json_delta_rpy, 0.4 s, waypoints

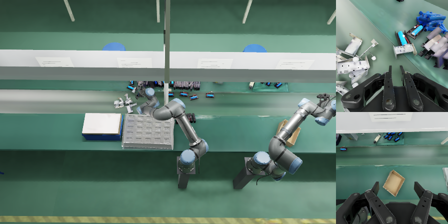R 307 -655 510, 46 1 -89, 0 -100 -1, 87. L 733 784 14, 40 49 -78, 78 -63 0, 22. Camera -759 472 2286, 50 0 -87, 1 -100 1

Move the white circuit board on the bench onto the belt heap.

{"right": {"position": {"x": -0.1, "y": -0.1, "z": 0.2}, "rotation": {"roll": 0.0, "pitch": -0.1, "yaw": -0.1}}, "left": {"position": {"x": 9.3, "y": 1.6, "z": -2.5}, "rotation": {"roll": 0.0, "pitch": 0.0, "yaw": 1.1}, "grip": 0.25}}
